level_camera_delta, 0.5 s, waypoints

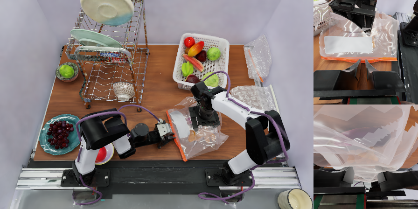R 221 896 379, 5 100 6, 99 -6 14, 63. L 82 925 355, 93 22 30, 31 -1 -95, 14. Camera 954, 1 87 49, 100 -1 0

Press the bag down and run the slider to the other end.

R497505502500500501499 L494503531499505503499
